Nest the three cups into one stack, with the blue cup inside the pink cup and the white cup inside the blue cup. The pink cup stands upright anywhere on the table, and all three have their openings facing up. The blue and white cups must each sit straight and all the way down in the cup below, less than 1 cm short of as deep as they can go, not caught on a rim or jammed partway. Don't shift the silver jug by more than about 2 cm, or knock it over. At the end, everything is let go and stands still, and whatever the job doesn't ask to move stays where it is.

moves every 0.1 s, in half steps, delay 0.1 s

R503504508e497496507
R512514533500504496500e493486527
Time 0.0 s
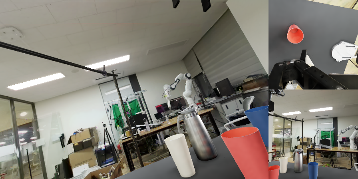C488 R558447324476597502405477478088e603389207

R529530571499510493500e485474557
R550552612499516487500e477460595
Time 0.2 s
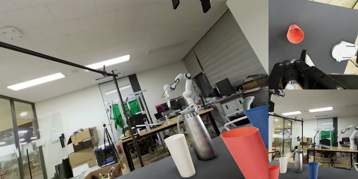C488 R559448326476597502405477479088e603389208

R575576651497520481500e469452635
R594600679497524477500e465450674
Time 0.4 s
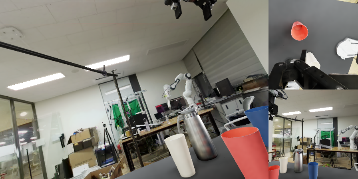C488 R562452333478598504404479482088e602386213

R608624696494524474500e466458705
R621650701493524471500e469474728
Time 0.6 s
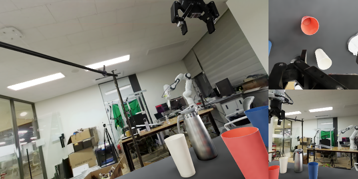C488 R569460345484599505402484487088e600383223

R587610648493516480500e478488675
R593624644493514480500e485504680
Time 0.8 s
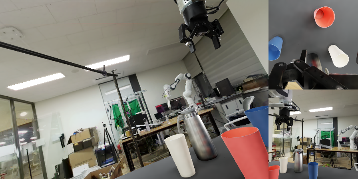C488 R578471358490599504401490493088e598381237

R606638640497514477500e492522683
R625664640496514474500e499540693
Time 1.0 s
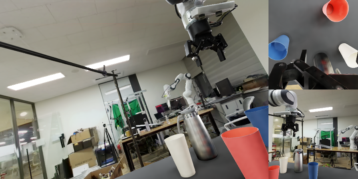C488 R584481367495600503400495496088e597381250

R630686629496512474500e505556698
R625688611495508476500e509568689
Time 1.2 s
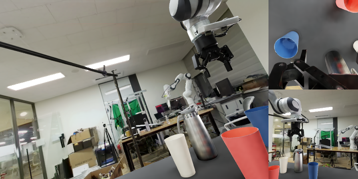C488 R593493376501600503400501499088e597383262

R607670591495506481500e514572662
R583636570495504485500e513566627
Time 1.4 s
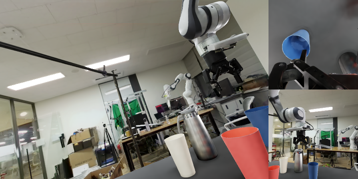C488 R603508382506600501400506501088e597387275

R556588552498502488500e510550585
R532540537501502492500e506530548
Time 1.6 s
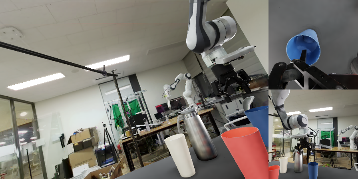C488 R609519386509600499400509502088e598392285

R517508527502502494500
R511490520
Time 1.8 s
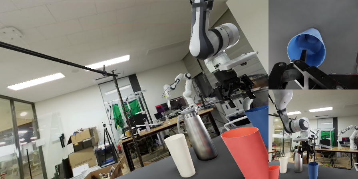C488 R611524388510599499401510501088e599394289

R509488515
R511490511
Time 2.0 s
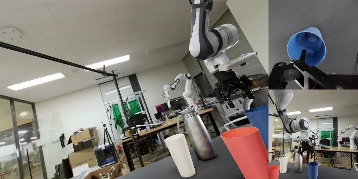C488 R611523389510599499401510502088e599395289

R509492508
R508494506
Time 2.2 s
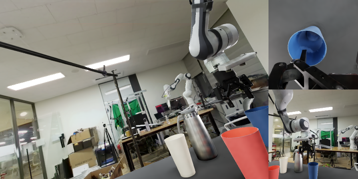C488 R611523389511599500401511502088e599395289

R506496502
hold
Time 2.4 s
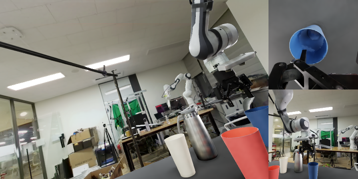C488 R611522390512599500401512502088e599395289

hold
hold
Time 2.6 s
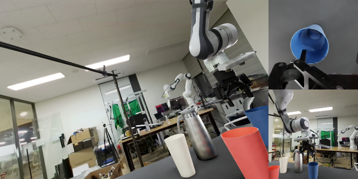C488 R612522390512599500401512503088e599395289

hold
hold
R499522502498500499460
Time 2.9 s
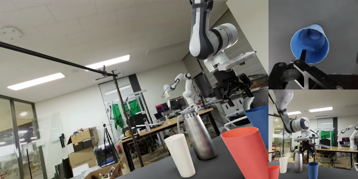C488 R612522390512599500401512503088e599395289

R500542506498500499460
R500558506498500499460
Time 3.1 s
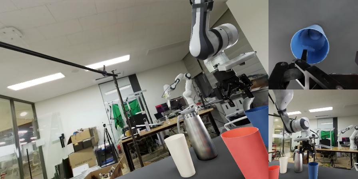C488 R612523390512599500401512503080e599395290

R500566511500500500461
R499562513504500502471
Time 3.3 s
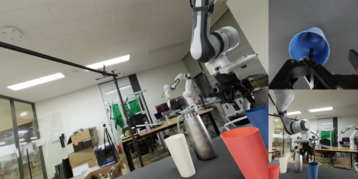C488 R612527389513599498401513503061e599396292

R498554514504500502480
R499534513504500502489
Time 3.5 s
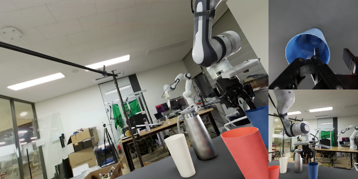C488 R612532389513599497401513502042e599398294

R498518514
R498506514506500500464
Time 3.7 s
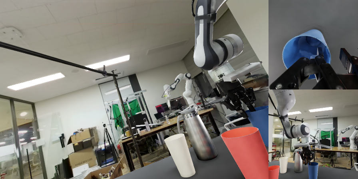C488 R612534389513599497401513502036e599400296

R499502513506500500464
R498502510506500500464
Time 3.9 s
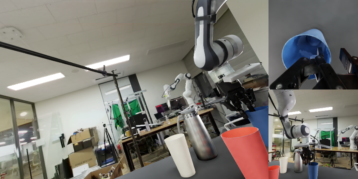C488 R612535390513599497401513503032e599400296

R498502510506500500472
R500502506504500502481
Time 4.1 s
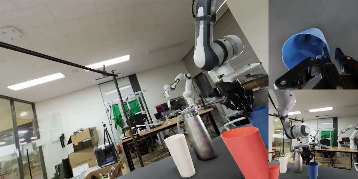C488 R612535390513599498401513503014e599400296

R499504502502500501491
hold
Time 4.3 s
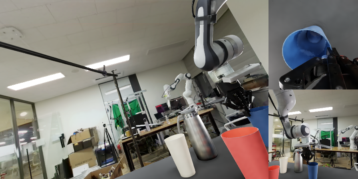C488 R612535391512599499401512503003e599400296

hold
R499504497
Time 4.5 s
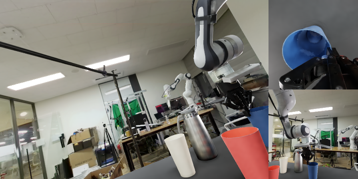C488 R612535391512599499401512503003e599400296

R499504497
R499504497
R499504497
R499504497
R499472497
R499442497
R486400487
R474362474
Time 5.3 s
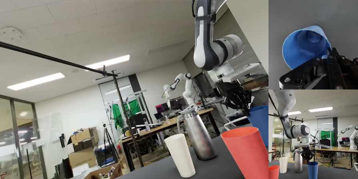C488 R612533392512599500401512503003e599399295

R448346448
R454378446
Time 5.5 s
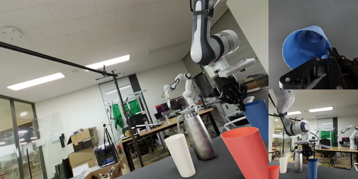C488 R610525392512599501401512503003e599396292

R440388427
R433404417
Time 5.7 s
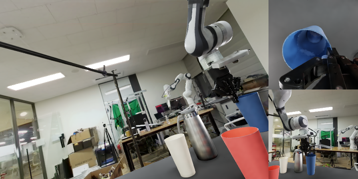C488 R606516390512599502401512503003e598392286

R424406412
R423408411
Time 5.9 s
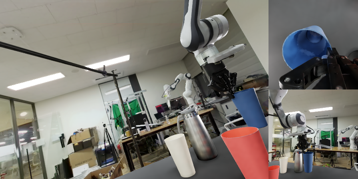C488 R602511387512599502401512503003e597389280

R428412413
R434420416
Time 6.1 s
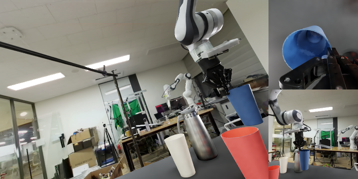C488 R595506382512599501401512503003e596387275

R439426418
R439432418
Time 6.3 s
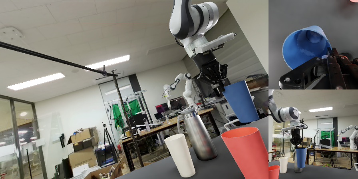C488 R590501378512599502401512502003e595385270

R437434419
R435440418
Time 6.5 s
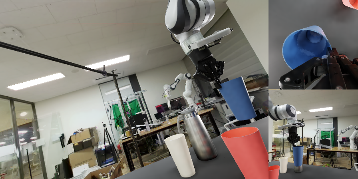C488 R586498374512599502401512502003e594383265

R431446417
R429454416
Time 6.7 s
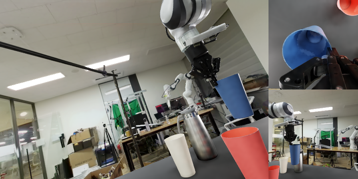C488 R581495370513599502401513502003e594382261

R428462413
R426470412
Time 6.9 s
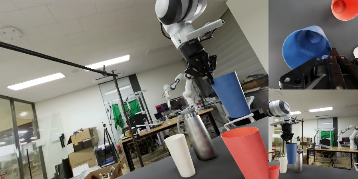C488 R575493366513599502401513502003e593382257

R426476412495502502497
R431480417495502502497
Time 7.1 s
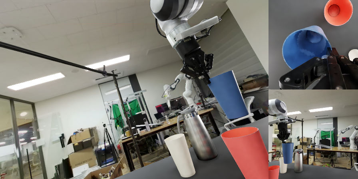C488 R570492362514599502401514502003e593381254

R439484422494502504497
R449484431494502504497
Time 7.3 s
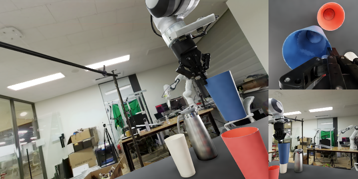C488 R564492358514599502401514502003e592381252

R469484446494502504497
R475484452495502502497
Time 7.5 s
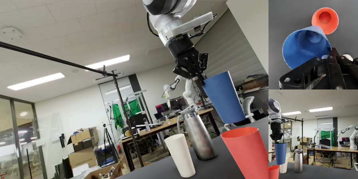C488 R561492355513599502401513502003e592381250

R475484457495504502497
R475484457495504502497
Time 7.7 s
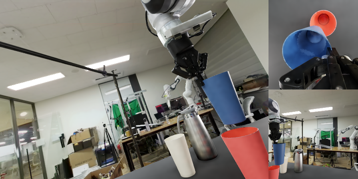C488 R559493353514599502401514502003e592381249

R474484459494502504497
R478484460496502505497
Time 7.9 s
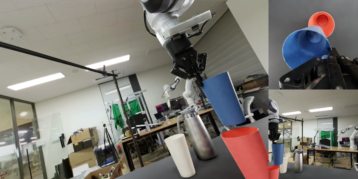C488 R558493352514599502401514502003e592381249

R480484461496502505497
R479484463
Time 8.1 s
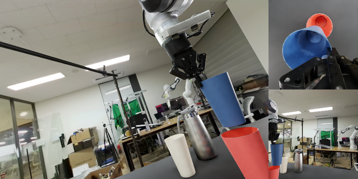C488 R557493351514599501401514502003e592381248

R478484465
R483482469
